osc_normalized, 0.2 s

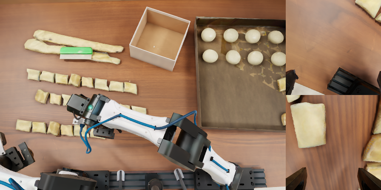R 192 150 56, 1 1 -100, 98 -17 1, 61. L 67 433 128, 17 8 -98, 50 -87 1, 94. Camera 38 27 919, 29 0 -96, -2 -100 -1

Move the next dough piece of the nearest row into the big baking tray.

[-0.020, 0.111, -0.015, 0.005, 0.009, 0.023, -0.31, 0.000, 0.000, 0.000, 0.000, 0.000, 0.000, -1.00]
